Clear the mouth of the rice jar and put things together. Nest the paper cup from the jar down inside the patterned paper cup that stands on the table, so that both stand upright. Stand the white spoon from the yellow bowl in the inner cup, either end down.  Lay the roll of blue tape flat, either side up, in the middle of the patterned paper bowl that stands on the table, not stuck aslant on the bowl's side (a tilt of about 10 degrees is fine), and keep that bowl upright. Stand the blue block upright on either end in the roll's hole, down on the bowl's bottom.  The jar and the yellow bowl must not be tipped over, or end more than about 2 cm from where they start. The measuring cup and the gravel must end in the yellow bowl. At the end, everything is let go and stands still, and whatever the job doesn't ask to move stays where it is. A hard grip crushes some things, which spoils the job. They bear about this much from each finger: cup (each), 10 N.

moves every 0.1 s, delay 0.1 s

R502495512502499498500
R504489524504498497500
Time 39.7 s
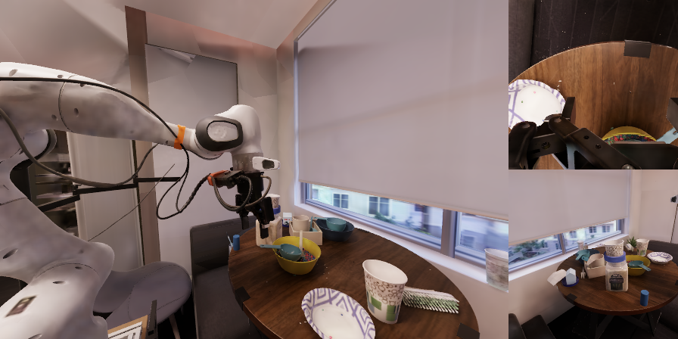C504 R499556357507599491444511582087e382489318

R506483536507498495500
R507478544508498494500
R508475545509498494500
R508475546509498494500
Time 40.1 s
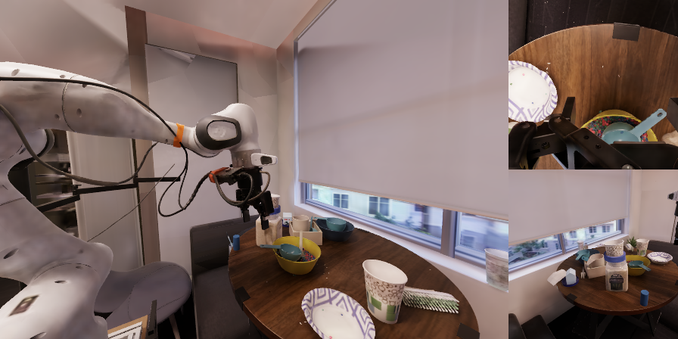C504 R500553366512599497442510581087e383489318

R509475547509498494500
R510476547509498494500
R511476548509498495500
R511477549509498495500
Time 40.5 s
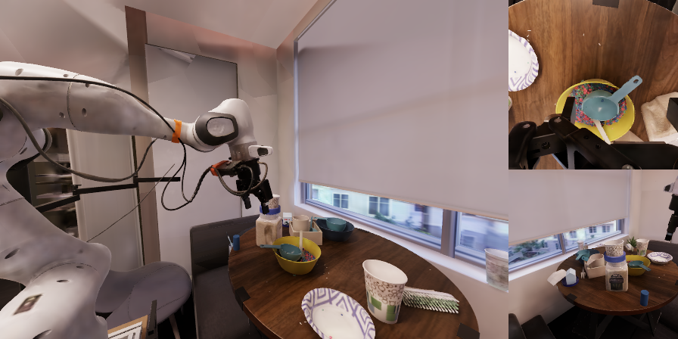C504 R502546378519598506439507579087e383489318

R512478548509498495500
R512479549509498495500
R512479550509498495500
R511480549509498495500
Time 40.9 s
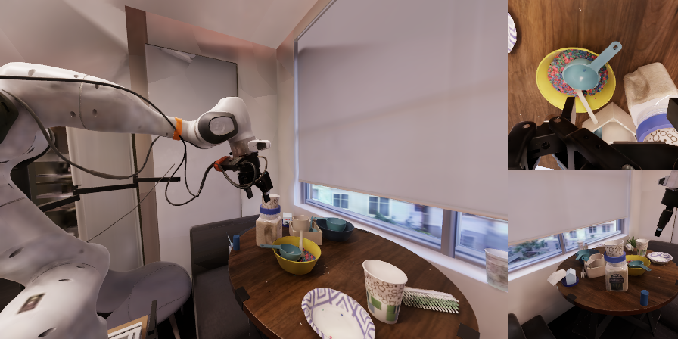C504 R504541392525596514437504578087e385489319

R511482551509498495500
R512483552509498495500
R512485551508498496500
R511490550507499497500
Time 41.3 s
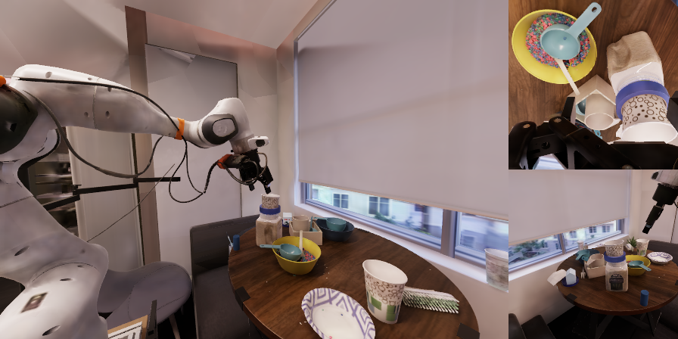C504 R506536405530593523435502576087e389488321

R511494546506499497500
R510497541506499498500
R509498535505499498500
R508497528504500499500
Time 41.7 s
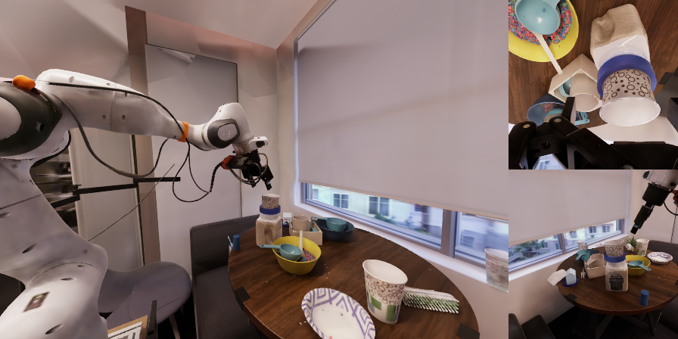C504 R508536417533590528434501575087e392487324

R507497523504500499500
R506496520503500500500
R505496518
R505496517503500500500
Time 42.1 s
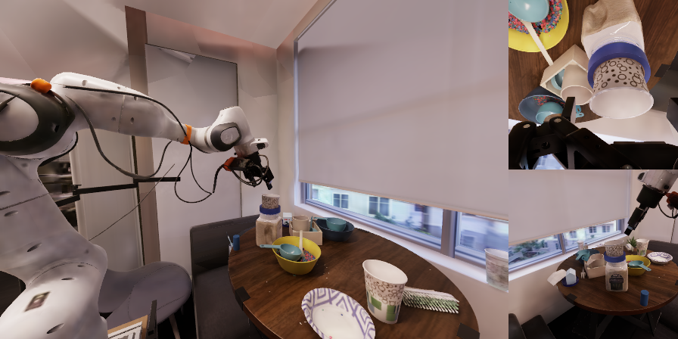C504 R509536423534589530433500574087e395487326

R505496517503500500500
R505497517503500500500
R504497516
R504497513
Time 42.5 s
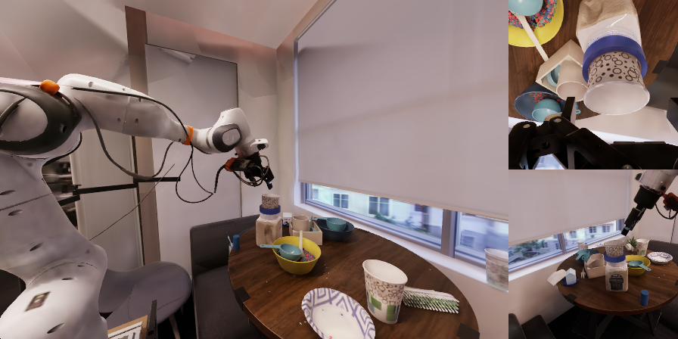C504 R510536426535588532433500574087e396487327

R503496511
R503496508
R503495507
R503495507
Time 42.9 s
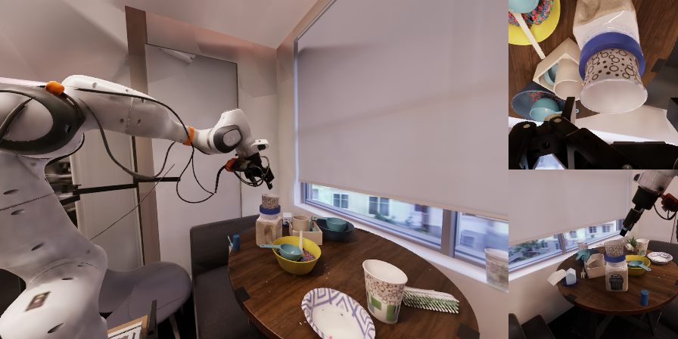C504 R510537427535588532433500574087e397487328

R503495507
R502496506
R502498504
hold
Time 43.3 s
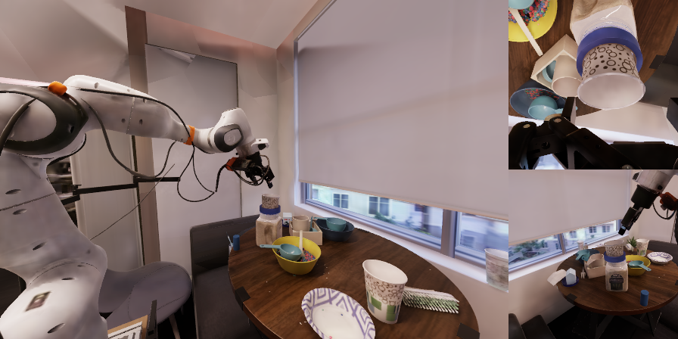C504 R511536428535588533433499574087e398487328

hold
hold
R500500498
R500500498
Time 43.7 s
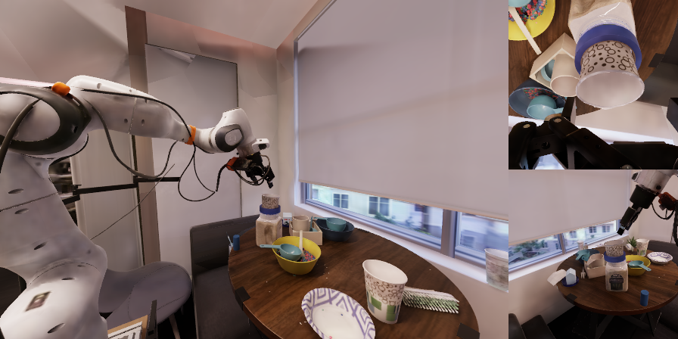C504 R511536429534588533433498574087e398487329

R500500498
R499500498
R499500498
hold
R499500498
hold
hold
hold
R498500499
R498500499
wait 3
R499501499
R499502499
R499502499
R500510499501500499500
R501519500
R504526501502500497500
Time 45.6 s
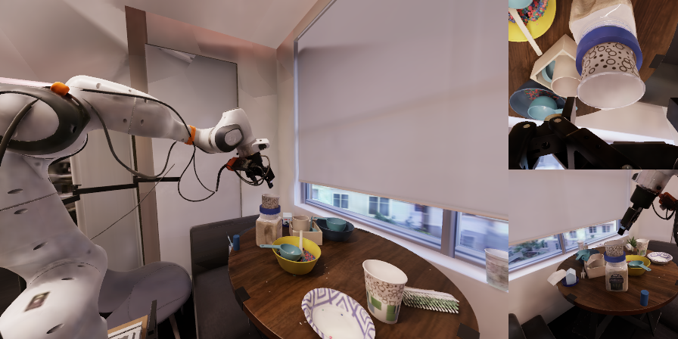C504 R511536429534588533433498574087e398487329

R506529503502500497500
R505522503502500497500
R507519505502500497500
R508516507502500497500
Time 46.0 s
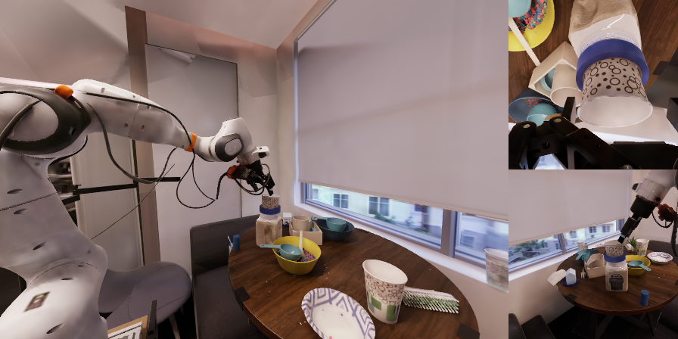C504 R511544428535588533433498575087e398487329

R509515508502500497500
R509513508
R510511509
R510510509
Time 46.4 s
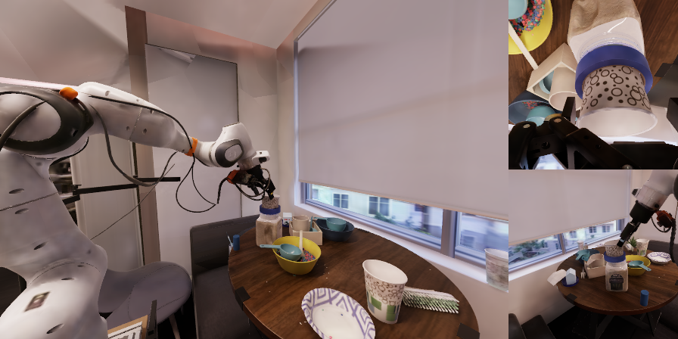C504 R512548429536587534433498575087e399487329

R510509509
R510510509
R510510509
R510508508
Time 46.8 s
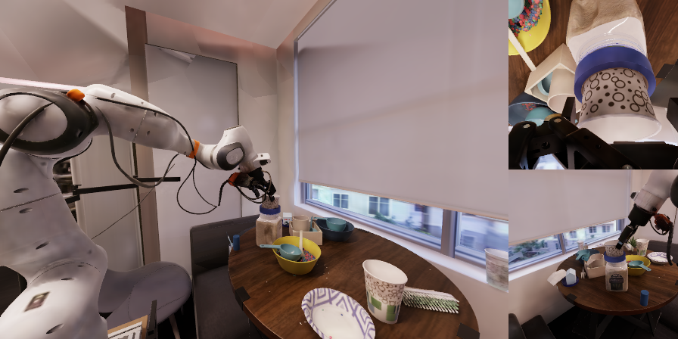C504 R513551430536587534433498575087e400487330

R509506507
R507503506
R507502506
R506501506
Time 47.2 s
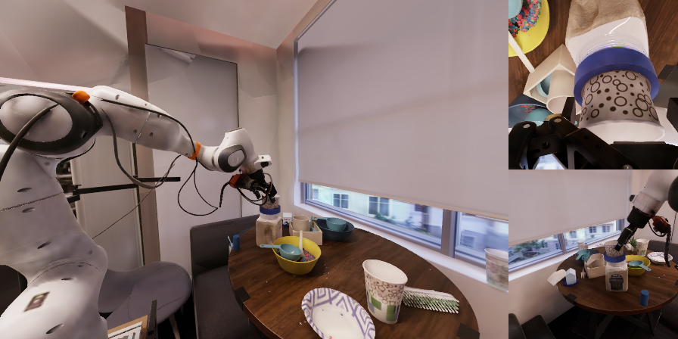C504 R514552431536587534433498575087e401487331

R506501506
R505501504
R504501503
R503501501
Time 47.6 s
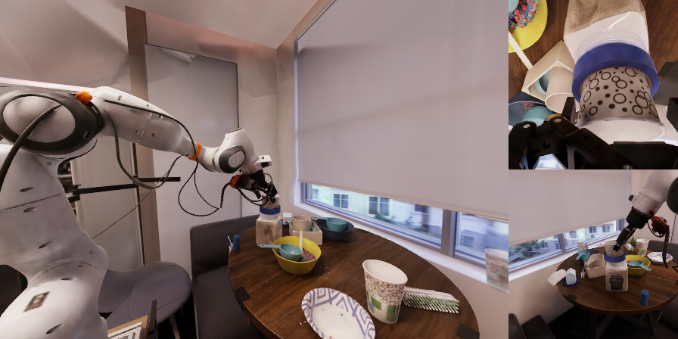C504 R514552432537586535433498574087e402487331

R502500500
hold
hold
hold
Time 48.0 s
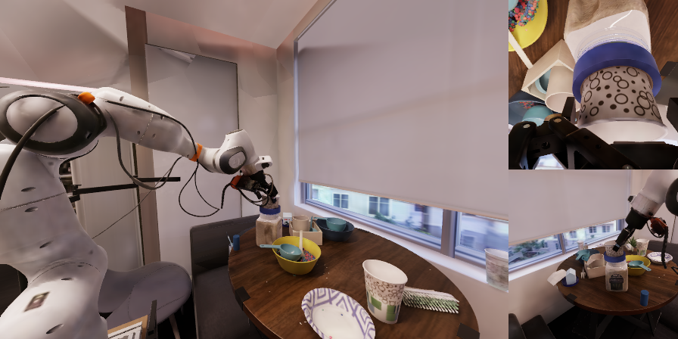C504 R515553432537586535433498574087e402487331

hold
hold
hold
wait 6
R500500500500500501486
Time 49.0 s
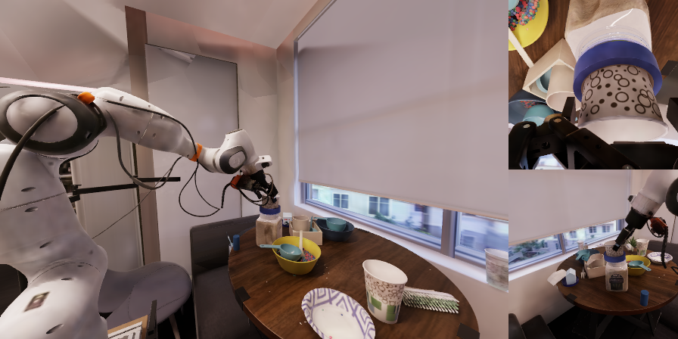C504 R515552432537586535433499575087e402487331

R500500500500500501486
R500500500500500501489
hold
R499503499
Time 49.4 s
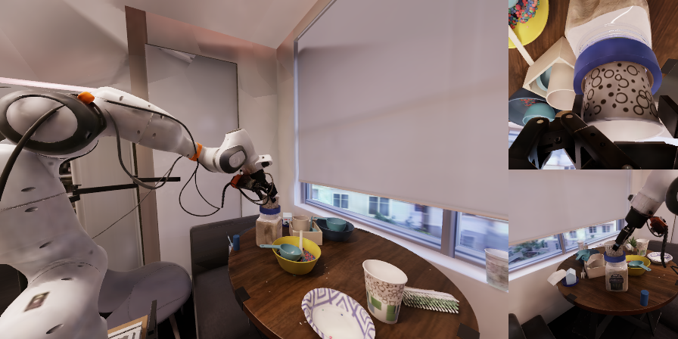C504 R515552432538586535433499575073e402487331

R499502499
R499502499
R499502499
R499502499
R499502500
hold
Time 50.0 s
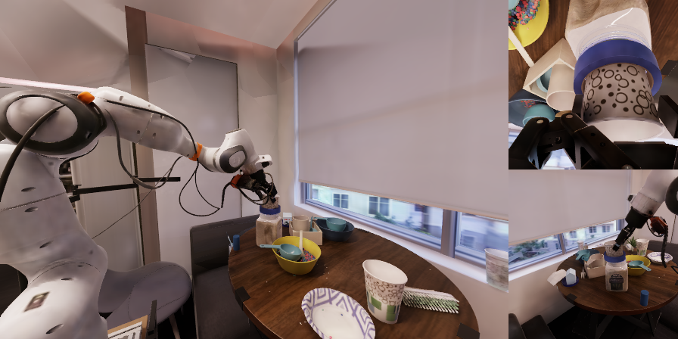C504 R515552432537586535433499575073e402487331

R500489501
R502476502
R503460503
R505447504
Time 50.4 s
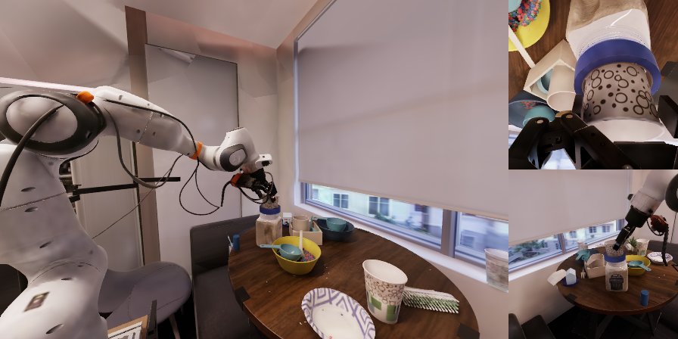C504 R515550432536587534433499575073e402487331

R509441500
R512440496501501499500
R519457483501502498500
R525473474501503498500
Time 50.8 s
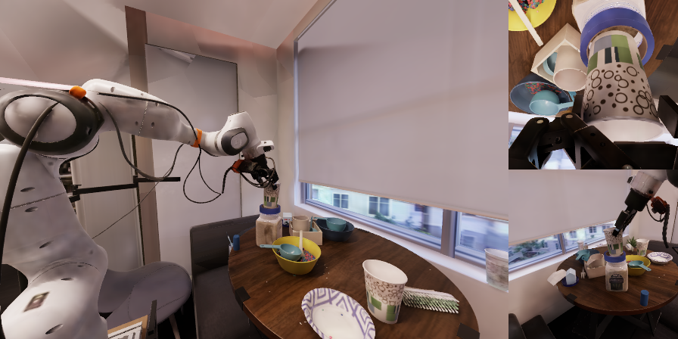C504 R517535431536587534434498575073e402487331

R528488468501503498500
R529497464501503497500
R528500463501502497500
R526502463501502497500
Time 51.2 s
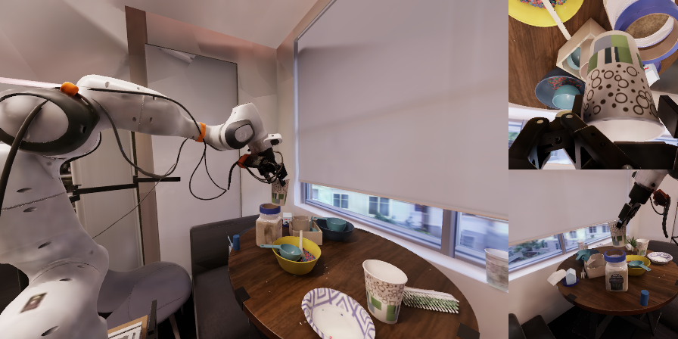C504 R526532421539586532439498579073e403487330

R526503463502502497500
R526503464502502496500
R527503464502502495500
R527503464502502495500
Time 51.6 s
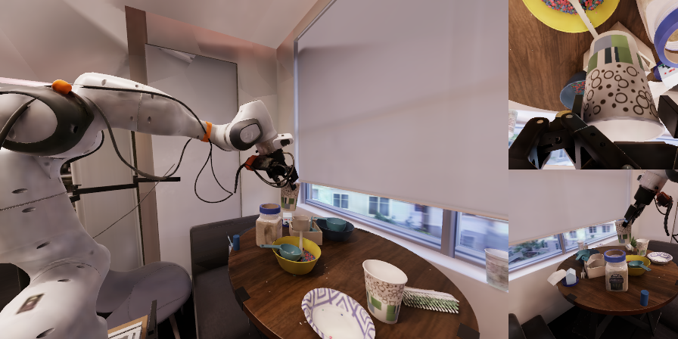C504 R534534408540586530443499582073e404487329

R528503464503502495500
R528503464503502495500
R529503464502502495500
R529503464502503495500
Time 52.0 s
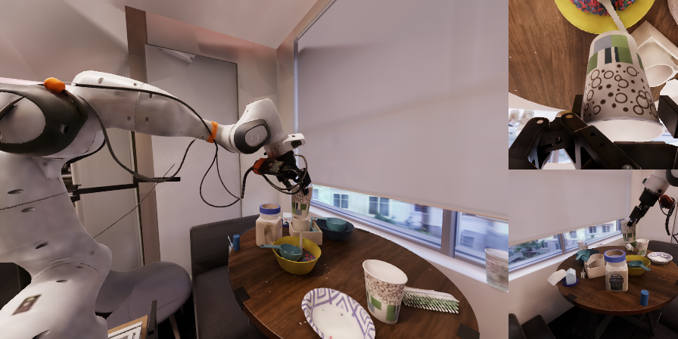C504 R542536396543586528446499584073e405487328

R530503465502503495500
R530503465502502495500
R530504465502502495500
R531504465502502495500
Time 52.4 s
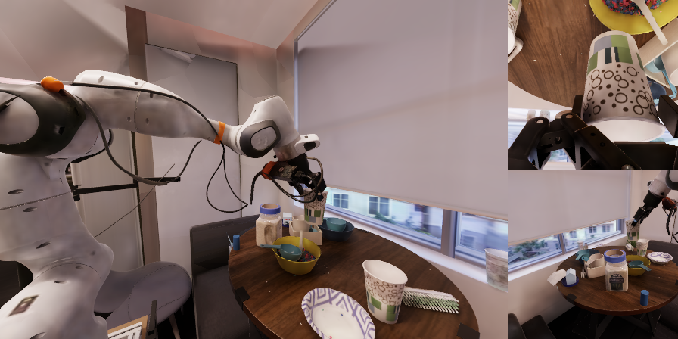C504 R550538384546585527451499587073e407487328

R532504465502502495500
R532504465501502495500
R533503465501502495500
R534502465501502495500
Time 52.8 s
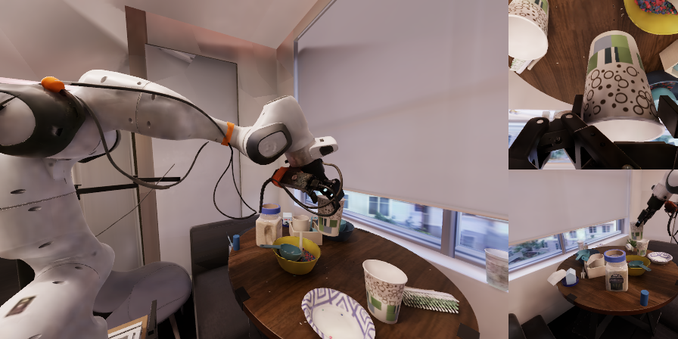C504 R557541372547584526454499589073e410487328

R536503465501502495500
R536503465501501495500
R536504466501501495500
R534503470501501495500
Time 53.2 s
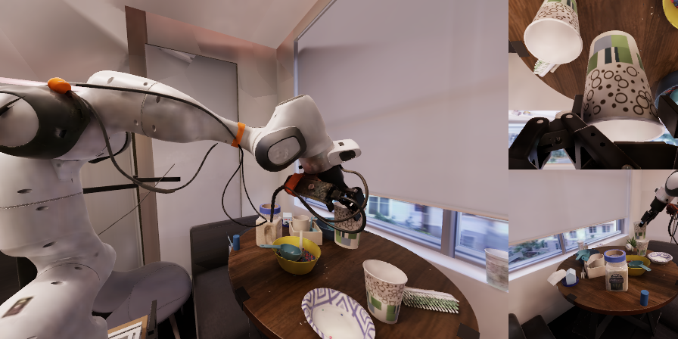C504 R565545360549584525457498590073e415488328

R531501474500501495500
R527500479500500495500
R523497485500500496500
R520496488500499496500
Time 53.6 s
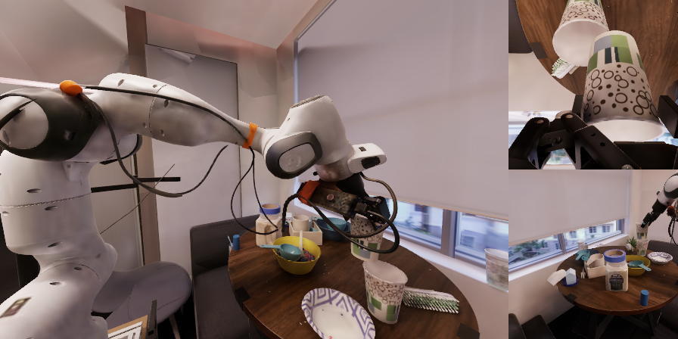C504 R571548352550583524459498591073e420489328

R517495490500499496500
R515495492500499496500
R514495492500499496500
R513495492500499496500
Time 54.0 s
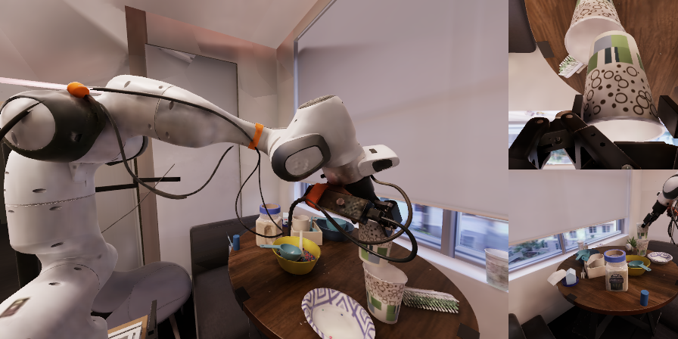C504 R574549349550583524460498592073e423490329

R513495492500500496500
R513495492500500496500
R512494494499499496500
R511494496499499496500
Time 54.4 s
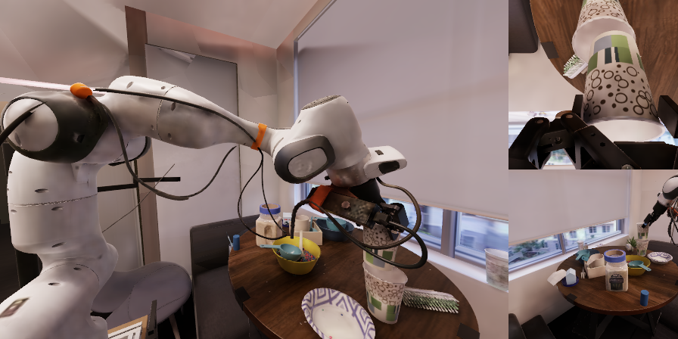C504 R576549346551583524460498592073e424490329

R509493498500499496500
R508493499500499496500
R508492499500499496500
R508492499500499496500
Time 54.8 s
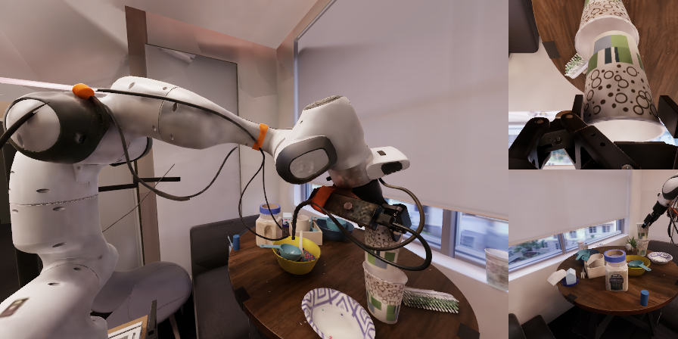C504 R576550346551583524460498592073e425490329

R507494499500499496500
R505496499
R502499500
hold
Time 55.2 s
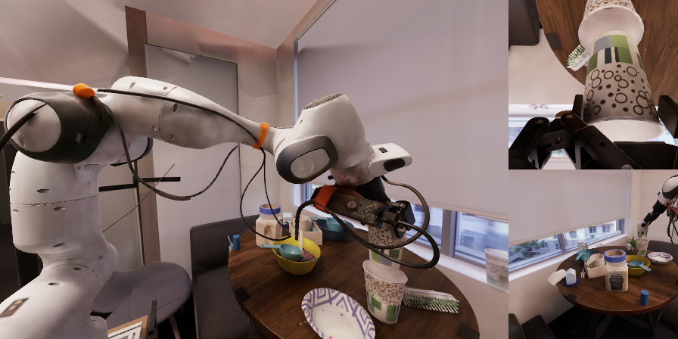C504 R578548346553581524460500591073e425490329

hold
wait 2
R497512500
R495524498501500499500
R494537498
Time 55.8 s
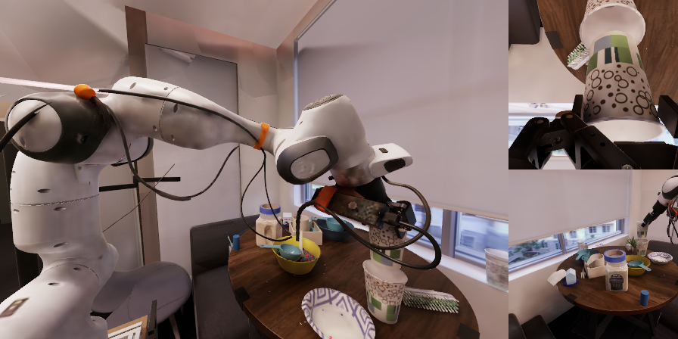C504 R579548346554581524459500591073e425490329

R493546497500500498500
R493536498
R493532500
R493526503
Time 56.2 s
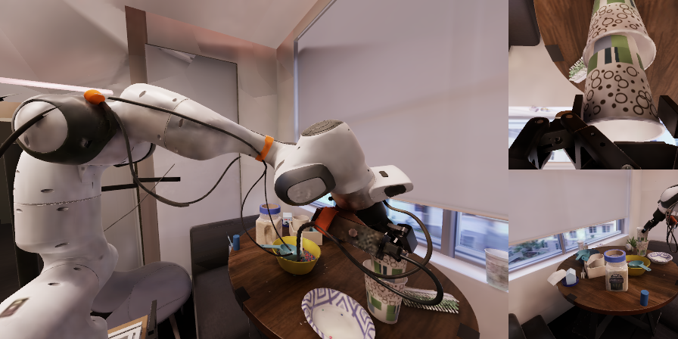C504 R579560344555580524460500592073e427491330

R493524504
R494521504
R494518503
R495515503
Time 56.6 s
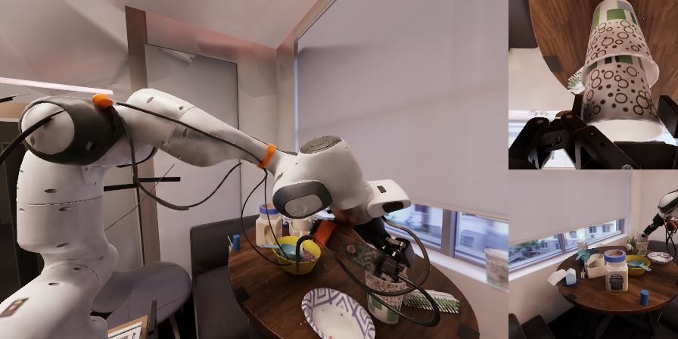C504 R578566344556580524460500592073e428491330

R495513503
R495512503
R495512503
R495512503
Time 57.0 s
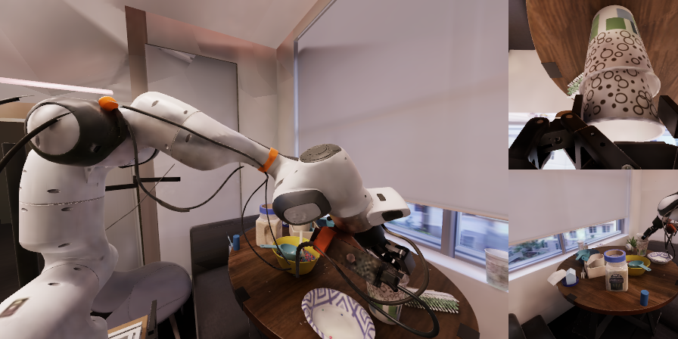C504 R578570344556580524460500592073e429492331

R495511503
R495508503
R495505503
R495502503
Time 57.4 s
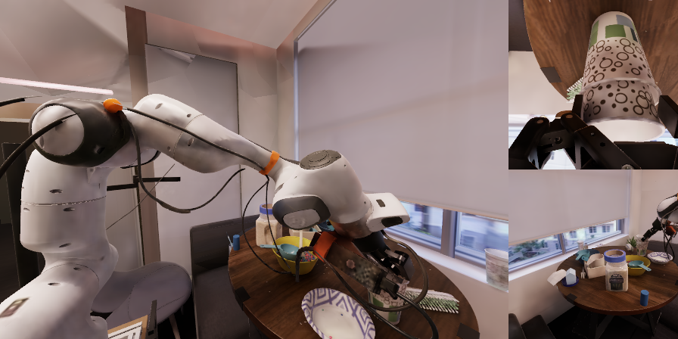C504 R578573344556580524460500592073e430492331

R495501503
R495501502501500500514
R496500501501500500514
R496499500500500500511
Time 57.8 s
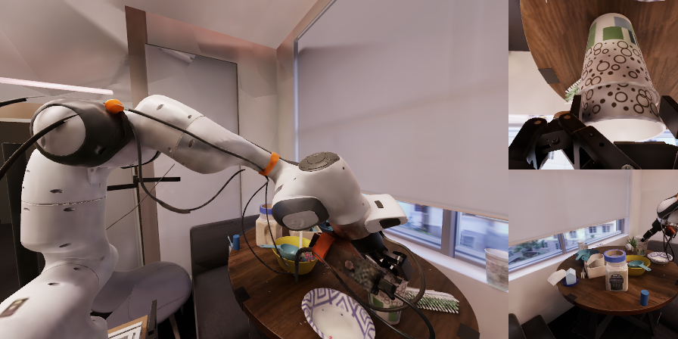C504 R578574345556579524460500591080e430492331

R497498499
R497498499
R498498499
R498499499
